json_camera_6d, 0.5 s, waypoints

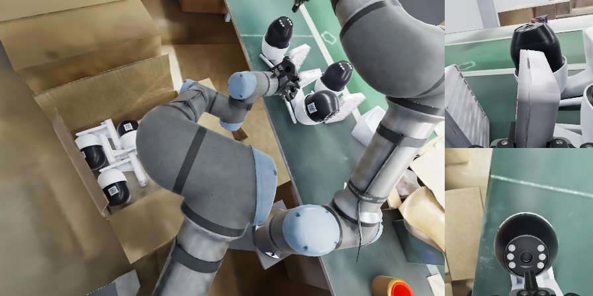R 262 -504 822, -24 37 90, 87 -33 37, 0. L 269 -244 850, 71 -22 67, 38 92 -11, 25. Camera 727, 24 -37 -90
{"right": {"position": [0.262, -0.504, 0.822], "rotation": [-0.428, -0.871, 0.242, 0.871, -0.326, 0.368], "gripper": 0.000}, "left": {"position": [0.269, -0.244, 0.850], "rotation": [0.586, -0.333, -0.738, 0.382, 0.917, -0.110], "gripper": 0.025}}

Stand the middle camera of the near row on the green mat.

{"right": {"position": [0.262, -0.504, 0.822], "rotation": [-0.110, -0.930, 0.351, 0.964, -0.014, 0.265], "gripper": 0.000}, "left": {"position": [0.268, -0.243, 0.861], "rotation": [0.608, -0.339, -0.718, 0.379, 0.919, -0.113], "gripper": 0.000}}
